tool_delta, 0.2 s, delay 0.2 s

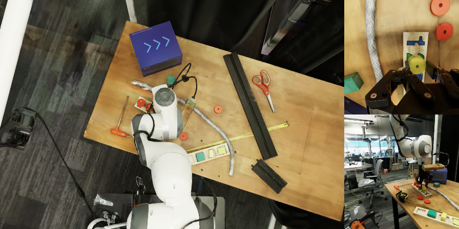R -26 1330 230, 0 100 0, -47 0 -88, 35. Camera 1374, 0 99 17, 100 0 0

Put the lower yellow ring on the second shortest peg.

R501501506501499500485
